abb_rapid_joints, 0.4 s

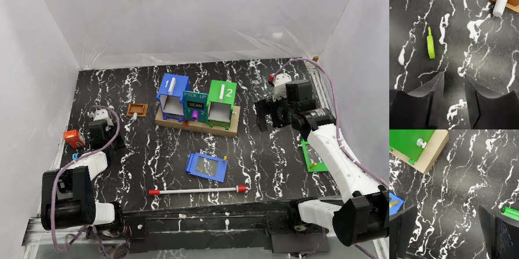R joints 11 68 60 -36 -6 -6, 311 -231 203, 67 23 -70, 33 -94 0, 89. L joints 6 78 26 11 -2 -11, 325 339 51, 75 12 -65, 26 -96 13, 27. Camera -184 18 967, 51 1 -86, -2 -100 -3
T_ROB_R: MoveAbsJ [10.5,67.9,59.6,-36.5,-6.1,-6.0], vmax, fine, tool0;
T_ROB_R: g_MoveTo 89.0;
T_ROB_L: MoveAbsJ [5.9,77.7,26.4,10.7,-2.1,-11.5], vmax, fine, tool0;
T_ROB_L: g_MoveTo 26.6;

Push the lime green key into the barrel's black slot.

T_ROB_R: MoveAbsJ [10.4,68.5,59.8,-36.6,-6.3,-6.3], vmax, fine, tool0;
T_ROB_R: g_MoveTo 89.4;
T_ROB_L: MoveAbsJ [4.8,76.9,19.4,26.0,-11.2,-10.1], vmax, fine, tool0;
T_ROB_L: g_MoveTo 27.0;
